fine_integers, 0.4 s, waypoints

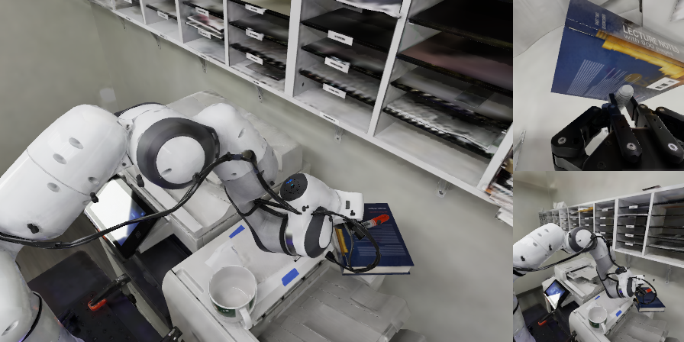R 743 -274 79, 62 -28 -73, 41 91 0, 20. Camera 46 -489 864, 57 49 -65, 65 -76 0
74319,-27422,7928,5033,23480,-2040,2035

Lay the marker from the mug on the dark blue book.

76213,-27625,4555,5013,23324,-1975,4
